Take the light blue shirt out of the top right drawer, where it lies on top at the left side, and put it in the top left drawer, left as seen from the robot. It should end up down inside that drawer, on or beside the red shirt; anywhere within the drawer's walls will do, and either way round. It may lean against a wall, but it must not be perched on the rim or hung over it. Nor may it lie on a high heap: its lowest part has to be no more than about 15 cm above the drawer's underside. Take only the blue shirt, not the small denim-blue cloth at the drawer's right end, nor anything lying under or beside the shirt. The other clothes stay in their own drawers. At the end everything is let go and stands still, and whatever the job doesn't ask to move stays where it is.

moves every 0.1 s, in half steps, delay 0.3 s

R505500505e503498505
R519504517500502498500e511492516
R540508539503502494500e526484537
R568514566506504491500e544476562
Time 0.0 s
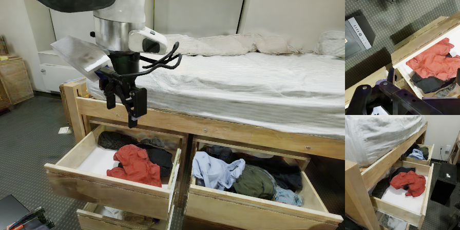C528 R472558345492599511428486568088e383483263

R592524593506504489500e564470590
R614536617506506489500e584470618
R634552634508506487500e602474641
R650570647509506485500e617484660
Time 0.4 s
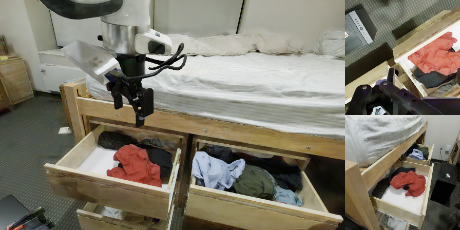C528 R477559350496599513428488568088e386481267

R661592653509506483500e629500672
R669614654509506483500e638520677
R669634652509506481500e644542678
R665654650511506482500e649564673
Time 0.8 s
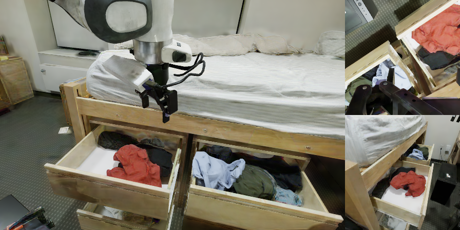C528 R494567368505598518430491570088e398478283

R657668640511506482500e644586666
R644680630511506482500e638606657
R629686615511506482500e628620643
R613686600511506482500e617630625
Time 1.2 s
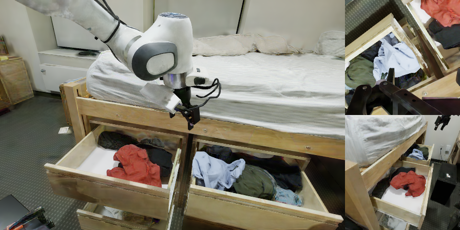C528 R516587389516596523432494573088e417483307

R598682581511506484500e604634607
R585670561511506484500e589632586
R572650545509508485500e576624568
R559626532508506487500e560610551
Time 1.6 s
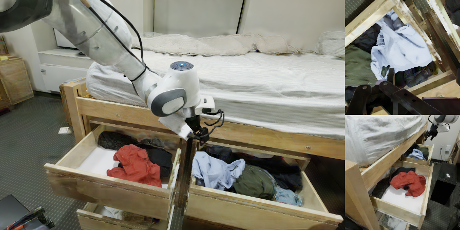C528 R533615404526593526435497576088e434498327

R547596524508506491500e547588536
R535560520507504493500e531562521
R526526516507502495500e521536510
R520504514507500497500
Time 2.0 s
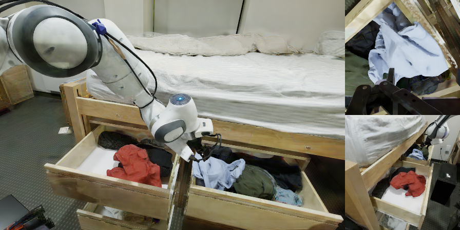C528 R540639409534590527437500578088e444514337

R514494511
R511492508
R509494506
R507496505
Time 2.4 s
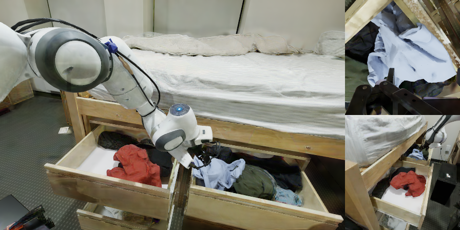C528 R543645410536589528439500579088e447521340

R506498503
R504500503
hold
hold
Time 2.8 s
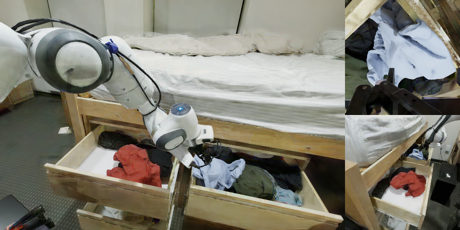C528 R544644411536589529439499579088e447521340

hold
hold
hold
hold
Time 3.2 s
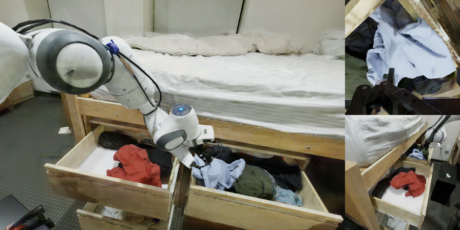C528 R544644411536588530438498579088e448521339

hold
R515522507500502500500
R528544515
R543566523500506502500
R550582529500506502500
R548578528500508502500
R552580531500508502500
R553580533501508504500
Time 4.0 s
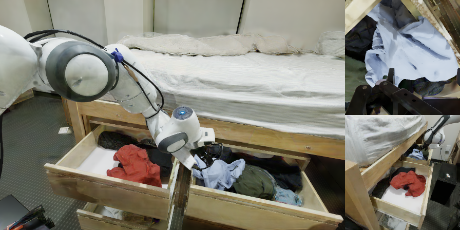C528 R547649413537588530438499579088e450527341

R547570532501508504500
R545568532500508502500
R540562529500506502500
R534554526
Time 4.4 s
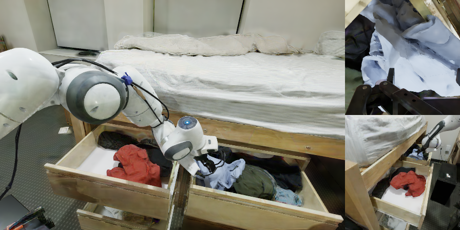C528 R553660416537588530440498580088e453540344

R528546525
R525538520
R520526515
R516522513
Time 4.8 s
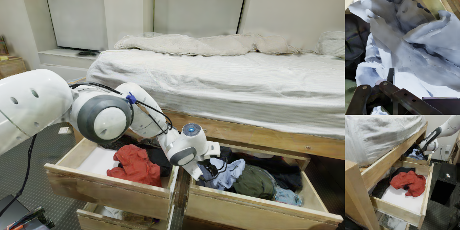C528 R558669419537588530441497581088e455552345

R512520510
R511520508
R511520506
R511520506
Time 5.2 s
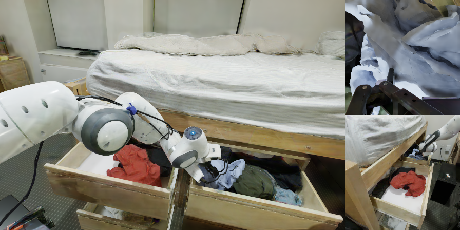C528 R560673421537588530441497581088e456560345

R509518506
R508514503496504501460
R506510501496504501460
R502506500496502501460
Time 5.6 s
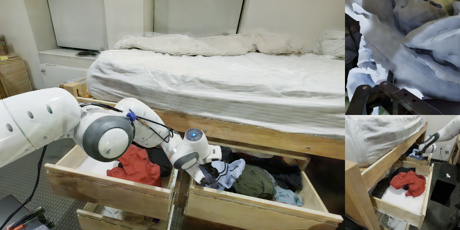C528 R561676422537588531441497581088e456565345

R500504500495502503460
R500502500495502503460
R498502500495502503460
R496504499496502501460
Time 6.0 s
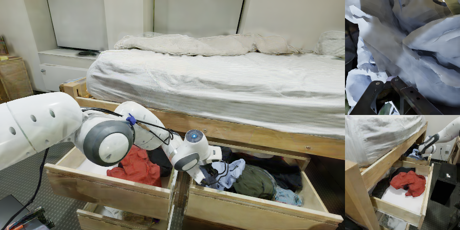C528 R562677423538587531441497581062e456567344

R496504499496502501460
R496504499498502502470
R496504499498500500477
R498504500498500500480
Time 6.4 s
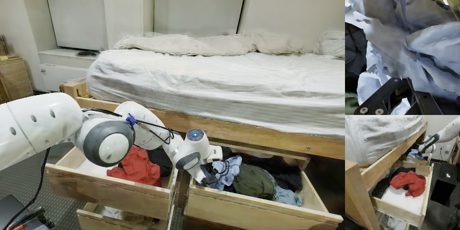C528 R562677423537588530442497581026e456568344

R498502500500500500481
R498502500500500500482
R498502500500500500482
hold
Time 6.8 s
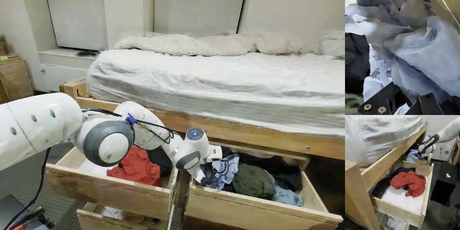C528 R562677423537588529442498582018e456568344

hold
hold
hold
hold
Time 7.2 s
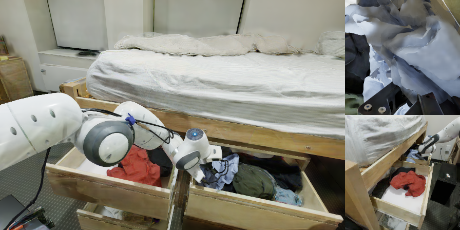C528 R562677423537588529442498582017e455567344

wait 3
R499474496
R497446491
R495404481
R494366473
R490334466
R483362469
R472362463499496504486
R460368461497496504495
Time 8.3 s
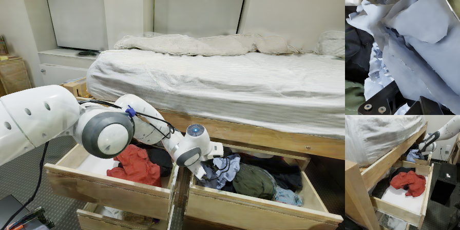C528 R563669422538588528443498582015e455560345

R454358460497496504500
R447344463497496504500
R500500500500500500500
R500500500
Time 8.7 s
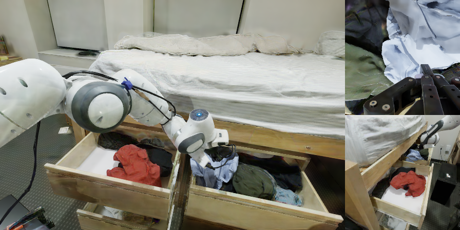C528 R564650420539588529444497583000e454543344

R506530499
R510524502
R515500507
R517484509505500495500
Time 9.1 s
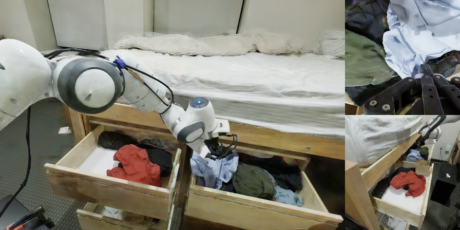C528 R562642419538588528444497583000e452534343

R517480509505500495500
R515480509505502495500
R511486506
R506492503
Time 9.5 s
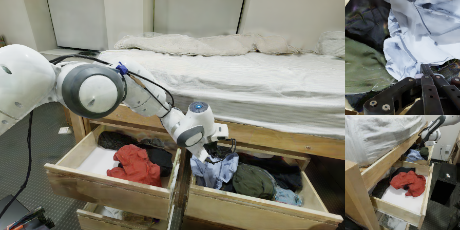C528 R562645418538588528444498583000e452536344

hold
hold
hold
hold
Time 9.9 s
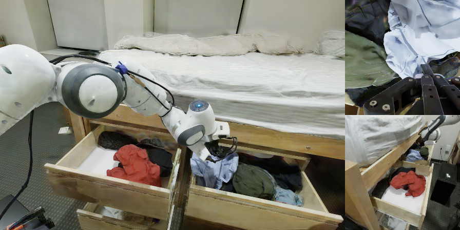C528 R564643419539587529445498583000e452536344

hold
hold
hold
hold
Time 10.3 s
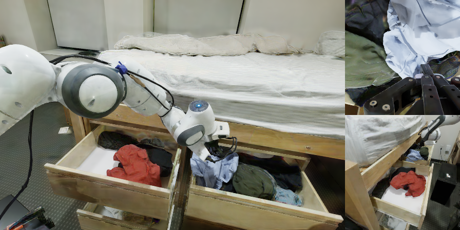C528 R564643419540587529445497583000e452537344

hold
R492506499498494500540
R484512499498492500540
R475518502496488499540
R467522503498488500540
R463524504496486499540
R461524502496486499540
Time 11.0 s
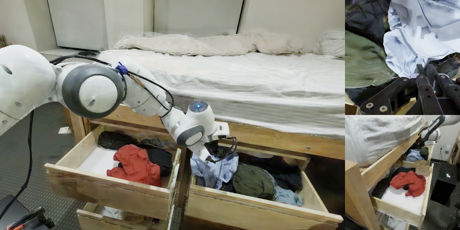C528 R563644419540587529443498582016e452537344

R469516501498488500540
R472514499498488500540
R472512499498490500533
R474510498498490500525
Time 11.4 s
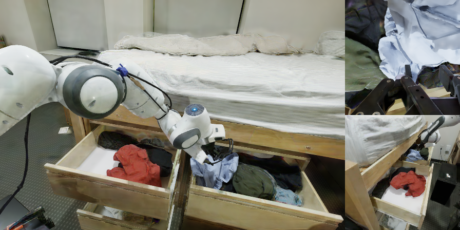C528 R559648420539587530439500579050e452537344

R476508498498490500516
R476506498498490500508
R476506498498490500500
R476506498498490500500
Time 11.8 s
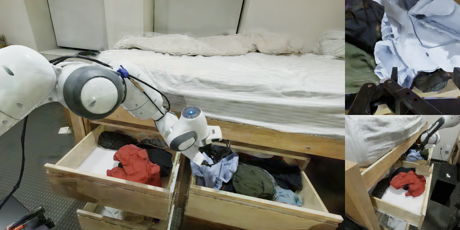C528 R556650421539587530436502577084e452537345

R480502497498492502500
R484498497500494502500
R488494496
R490494496
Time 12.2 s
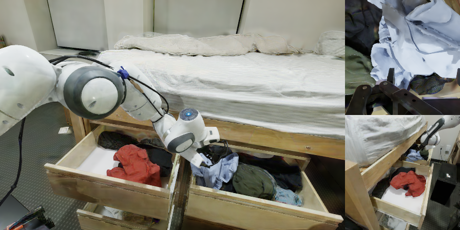C528 R554652421539587531433503574088e451537345

R490494496
R490494496
R491492494
R493492495
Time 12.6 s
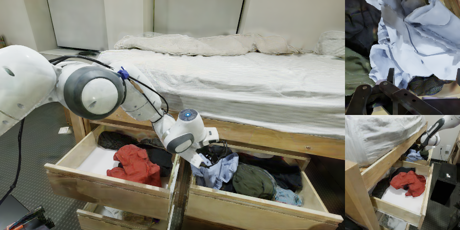C528 R554653421538587531433503574088e452537345

R495492495
R494494497
R496498499
hold
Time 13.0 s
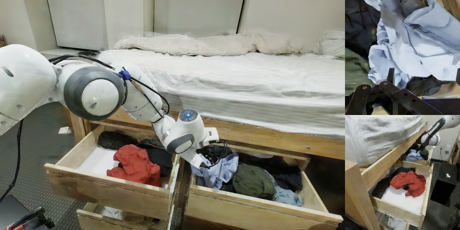C528 R553652421537587532432503573088e452536344

hold
hold
hold
hold
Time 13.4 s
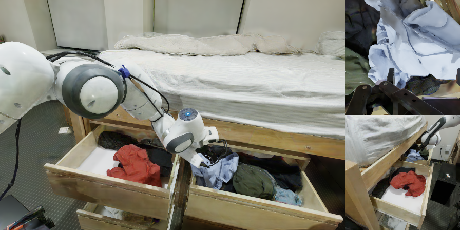C528 R552651420537587532432503573088e452535343

R511526508
R518552515498502502500
R526578525497504504500
R537596535497506504500
R542592538500506502500
R546586540
R544578542
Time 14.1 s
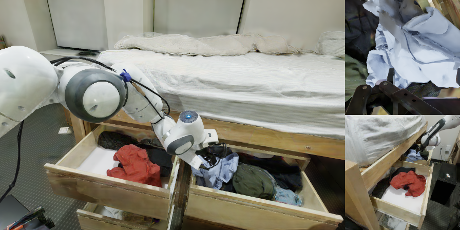C528 R552656420535588531431502573088e453539344

R540566539
R536558537
R531548534
R526536529
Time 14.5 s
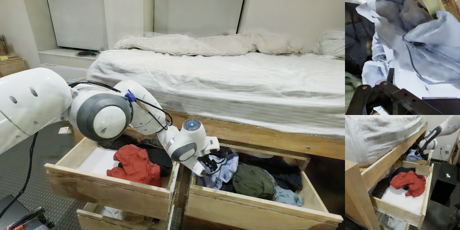C528 R556667423534589529432502573088e455552345

R522530526
R521528522
R519528521
R517530519
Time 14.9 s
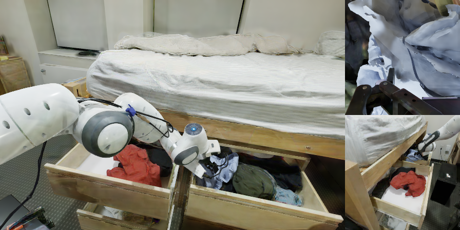C528 R559673425535589530432502573088e455562345

R515530519
R513528516
R511522516502504498460
R508518513502504498460
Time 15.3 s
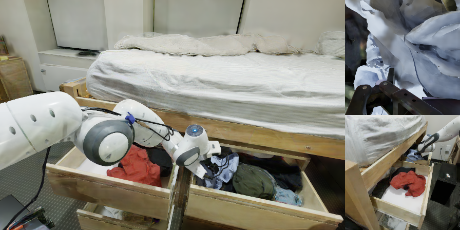C528 R560675427535589530432502573088e455568345

R506514513500504498460
R504512513500504500460
R502510512500504500460
R500510512500504500460
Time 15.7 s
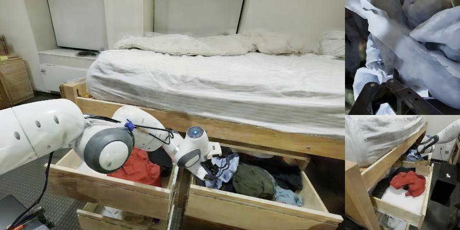C528 R562677427535589530432502573071e455573344

R502506512502502498460
R502500512503500496461
R498496514502500498470
R495494515502498500476
